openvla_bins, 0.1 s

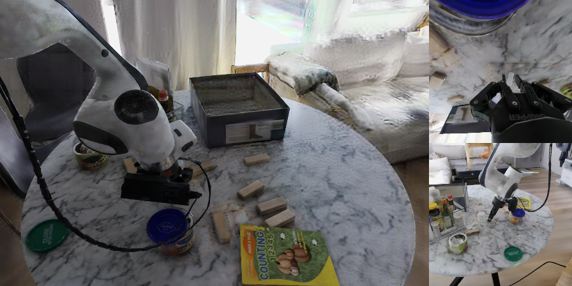R -116 109 784, 4 50 86, -99 -10 10, 33. Camera 566, 1 -81 -58

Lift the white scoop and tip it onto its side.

129 128 128 128 128 128 63
